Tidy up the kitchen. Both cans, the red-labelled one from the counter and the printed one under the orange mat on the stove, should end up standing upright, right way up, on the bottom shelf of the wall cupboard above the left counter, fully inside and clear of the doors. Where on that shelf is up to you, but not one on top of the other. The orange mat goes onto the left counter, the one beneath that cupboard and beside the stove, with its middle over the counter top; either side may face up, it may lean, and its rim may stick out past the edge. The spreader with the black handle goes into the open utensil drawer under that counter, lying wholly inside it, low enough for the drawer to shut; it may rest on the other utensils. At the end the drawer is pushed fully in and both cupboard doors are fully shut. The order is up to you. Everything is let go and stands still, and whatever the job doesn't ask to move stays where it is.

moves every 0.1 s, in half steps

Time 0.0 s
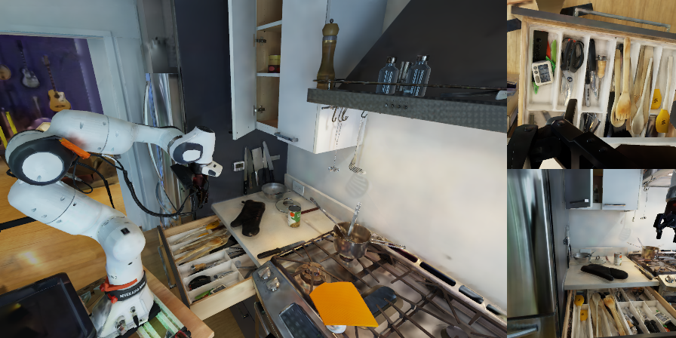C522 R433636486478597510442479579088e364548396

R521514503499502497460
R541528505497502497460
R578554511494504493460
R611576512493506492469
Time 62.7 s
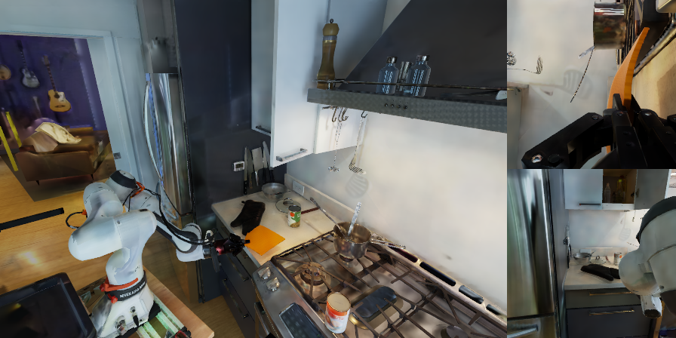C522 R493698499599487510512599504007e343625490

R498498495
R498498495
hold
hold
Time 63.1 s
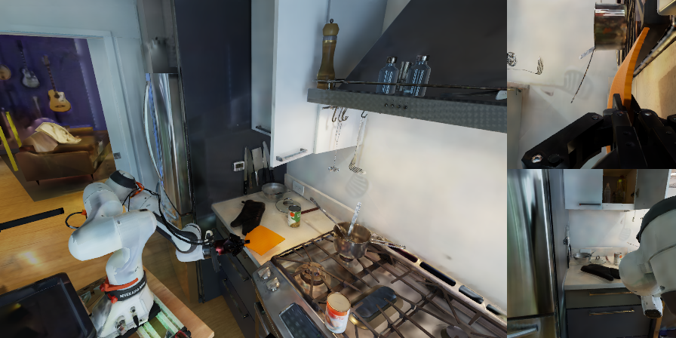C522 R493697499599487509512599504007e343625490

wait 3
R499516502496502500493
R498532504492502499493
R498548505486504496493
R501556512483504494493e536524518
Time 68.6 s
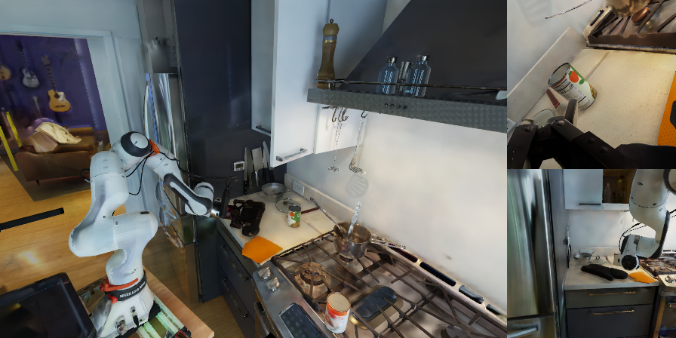C522 R500680532596527510492560421088e372577485

R655546633431484502500
R653550632432484505500
R651554633432482505500
R640556628438482505500
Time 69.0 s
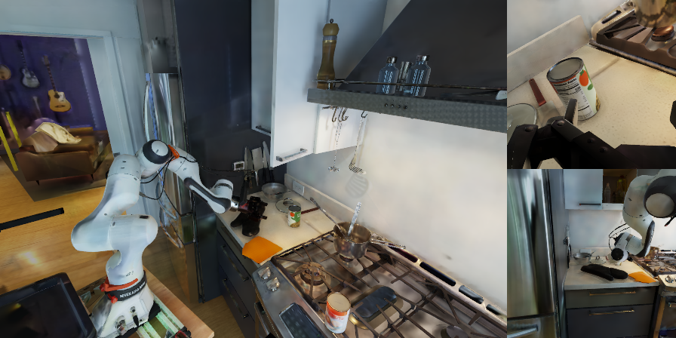C522 R522681546595530504495531405088e390587492

R627560622442482507500
R605560608453484507500
R586558597460484506500
R563554581469486506500
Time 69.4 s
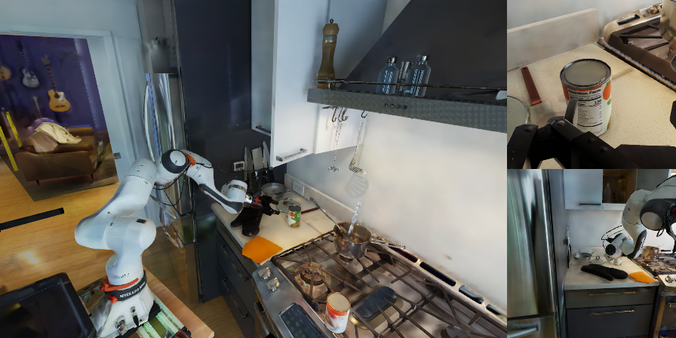C522 R538684556594533502499508400088e405597494

R544550568476488505500
R525548553486492502500
R509544539490494502500
R500544530495496502500
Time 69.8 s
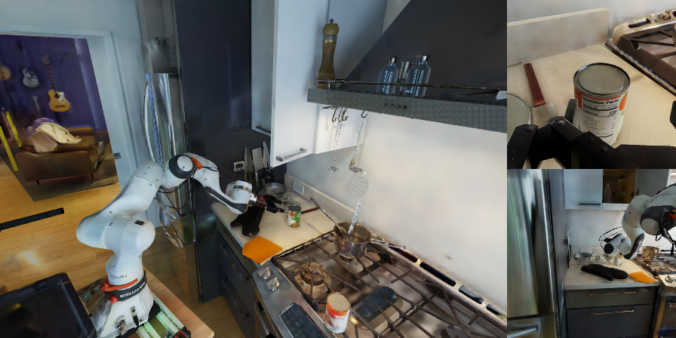C522 R543685561594533502502501400088e411601493

R496544524497496503500
R493544521
R494544519
R494540517
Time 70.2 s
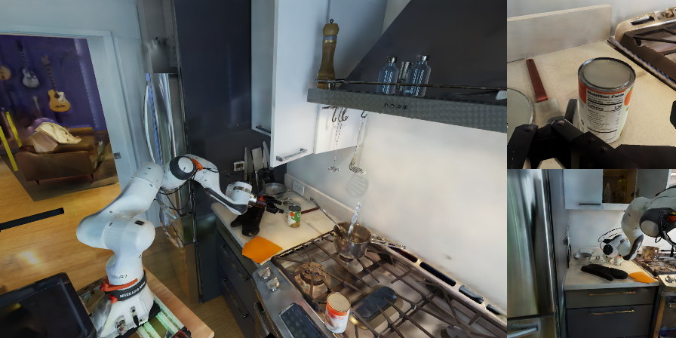C522 R542687563594534503502500400088e412603494

R499528513
R501514507
R503500503
R502494501
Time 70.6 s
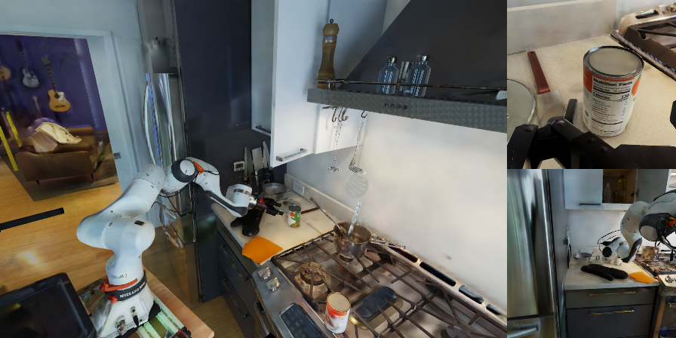C522 R542691564594534503503500400088e412607494

R500492500
R496496498
R495498498
R495498498
R495498498
R495498498
R495498498
R495500498
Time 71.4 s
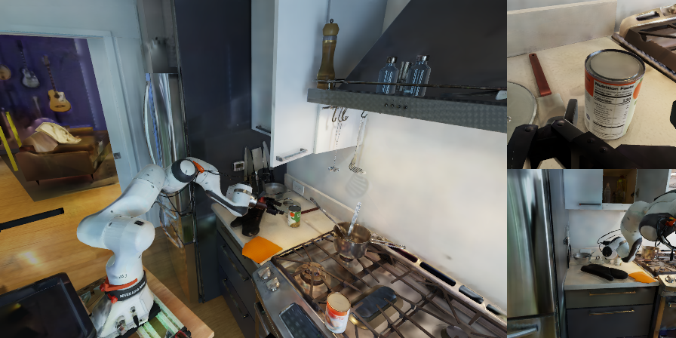C522 R543690564594534503503500400088e413607494

R495500496
R495502496
R496502494
R495500496
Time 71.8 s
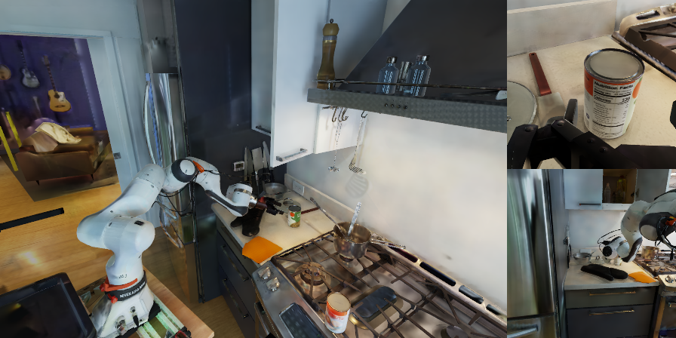C522 R543690564594534503503500400088e413606494

R496500498
hold
hold
hold
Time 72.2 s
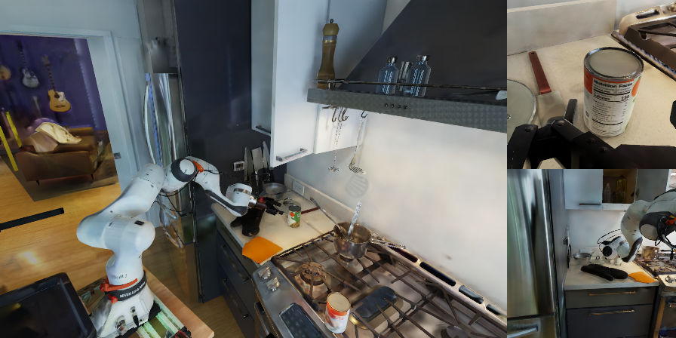C522 R542690564594535503503500400088e412606494

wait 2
R515512500
R530524502
R547534503
R564542509
R572538515
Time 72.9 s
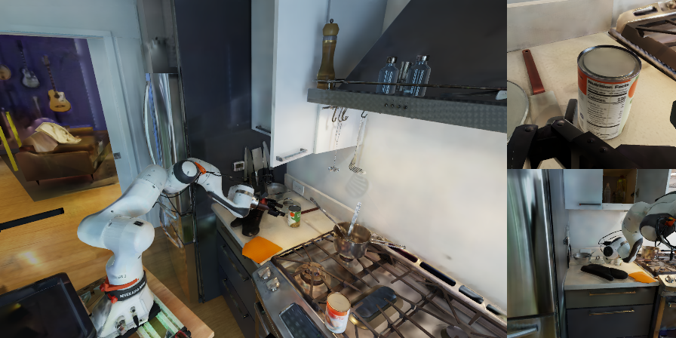C522 R546693562593536502502499400088e416608493

R575534518
R573526522
R570520525
R561518525
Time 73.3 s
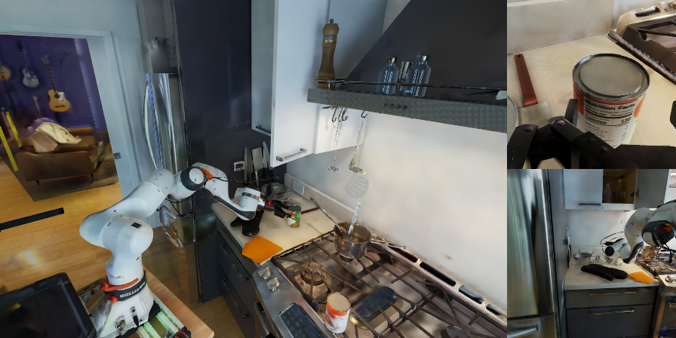C522 R554694562593536502502499400088e422614491

R553518524
R537518521
R522520519
R512520516
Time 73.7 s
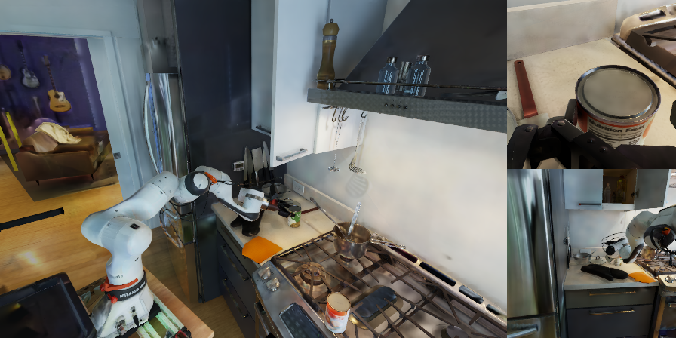C522 R559694563593536503503500400088e427618489

R509520515
R508518512
R509518510
R509514510499500497460
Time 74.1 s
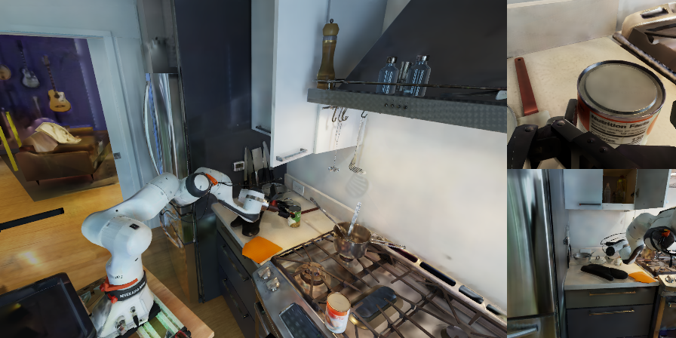C522 R560696564593536503503500400088e428619489

R506506511500500496460
R503496512502500496460
R501492507501500498460
R499492506501498498460
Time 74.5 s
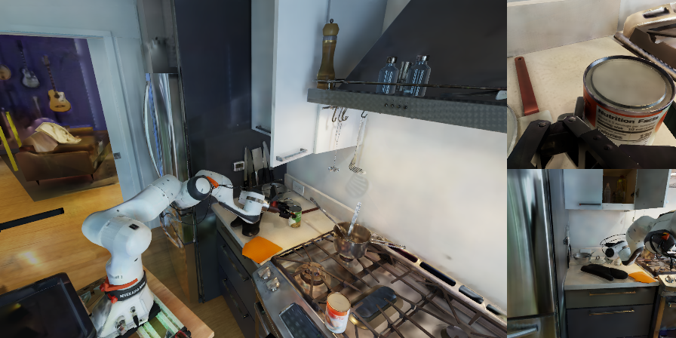C522 R561697565594535503503499400075e429623488

R498492504500498500460
R498492504
R499492502
R499492502
R499492502
R499494502
R499494502
R499494502
R499494502
R499494502
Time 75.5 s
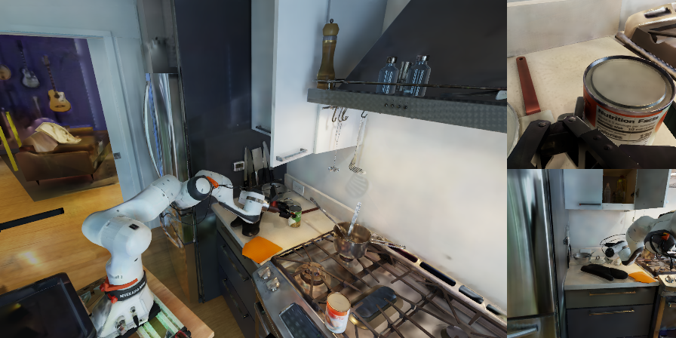C522 R560697565594535503504499400075e429623488

R500494500
R501494498
R501494498
R502494496
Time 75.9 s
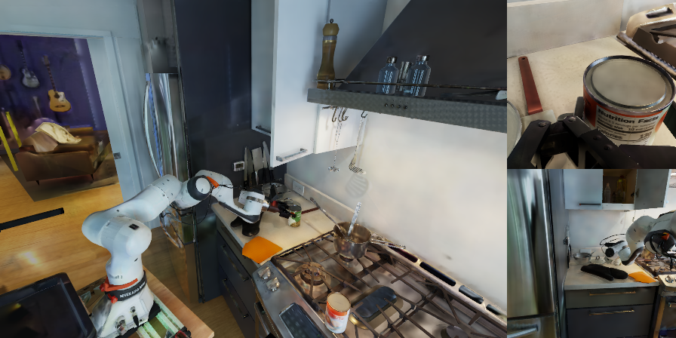C522 R560697565594535504504500400075e429623488

R500472496
R498450495
R495408491
R490374489
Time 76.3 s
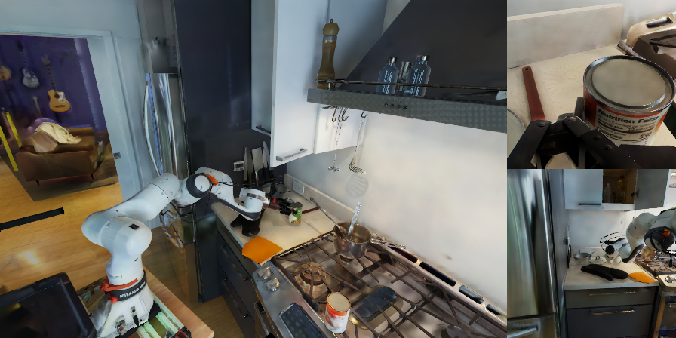C522 R561692566594534505505500400075e429620488

R481346483
R473332477500502500490
R464326468500500500490
R457326459498500499490
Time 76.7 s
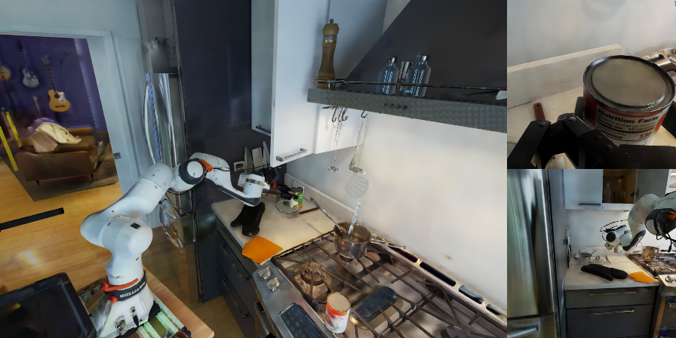C522 R561667567595531506506501400075e424603488

R453330453498500499490
R450330449498498499490
R450330451498498499490
R451328454500496500490
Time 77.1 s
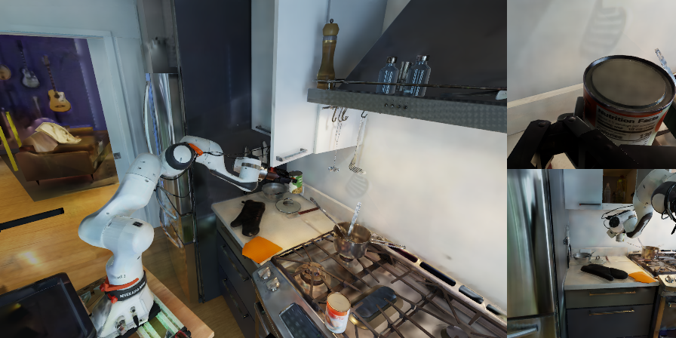C522 R556636562596527508508500400075e415583482

R452326455500496500490
R452324456501496498490
R453322459499496497490
R454322462500496496490
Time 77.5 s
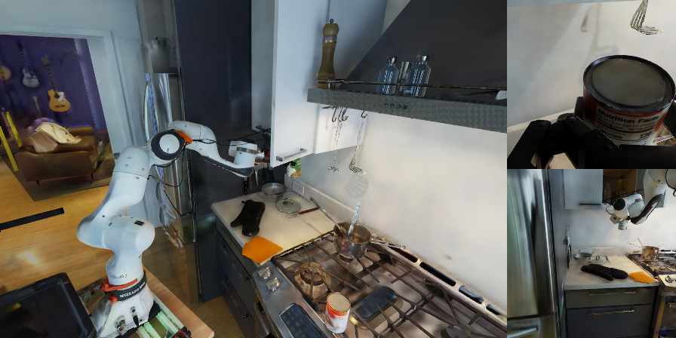C522 R552609557596525511512500401075e409568473

R455320463500496496490
R458318462500498496490
R460316462498498495490
R460316462499500493490
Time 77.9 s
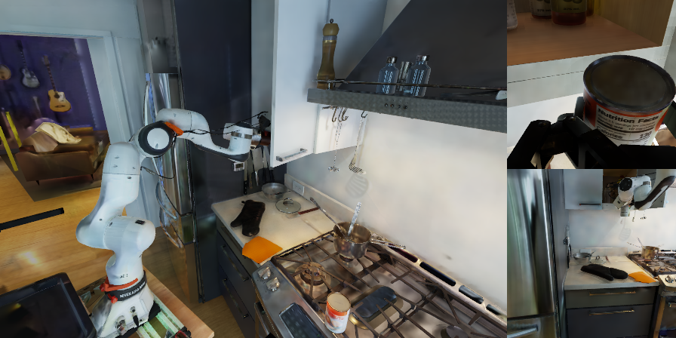C522 R547585553596522515516500401075e406558463

R468328468500500496490
R476344476502498496490e493468442
R497374492501498498490
R516394507500496496490
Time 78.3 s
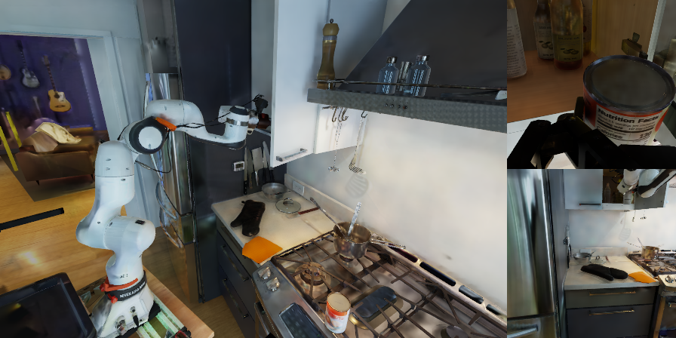C522 R544560549596519519520500402075e404552452

R528422517
R532442525500496496490
R526462531
R519476530
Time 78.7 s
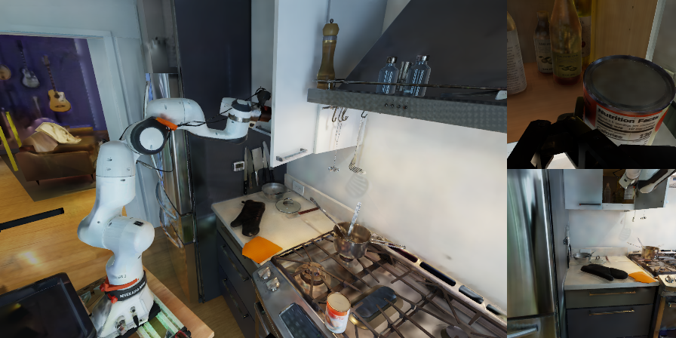C522 R546553548596519520521499402075e406552452

R515482531
R511486529
R510484526
R509482524
